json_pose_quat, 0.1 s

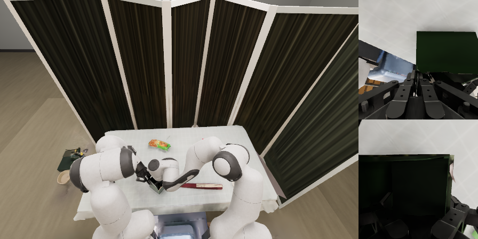R 345 129 34, 14 -11 -98, 80 -58 18, 85. L 307 218 95, -50 -61 -62, 79 -61 -5, 4. Camera -107 33 1150, 70 0 -72, 2 -100 3
{"right": {"position": [0.345, 0.129, 0.034], "rotation": [0.080, 0.887, 0.453, 0.038], "gripper": 0.085}, "left": {"position": [0.307, 0.218, 0.095], "rotation": [0.174, 0.803, 0.407, -0.400], "gripper": 0.004}}

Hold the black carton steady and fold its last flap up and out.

{"right": {"position": [0.346, 0.127, 0.036], "rotation": [0.123, 0.881, 0.453, 0.064]}, "left": {"position": [0.307, 0.215, 0.089], "rotation": [0.180, 0.799, 0.408, -0.402], "gripper": 0.000}}
